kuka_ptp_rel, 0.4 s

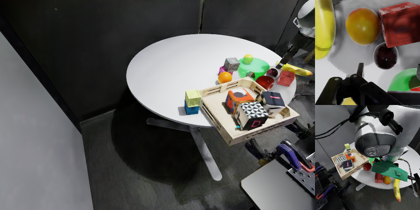R joints -49 32 16 -123 7 161 -62, 516 -301 82, 20 8 -98, -35 94 1, 82. Camera 144 540 546, 66 -25 -71, -43 -90 -8

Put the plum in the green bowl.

PTP_REL {A1 1.69, A2 5.25, A3 -1.09, A4 2.28, A5 -0.70, A6 3.05, A7 0.51}
GRIP(82.2)
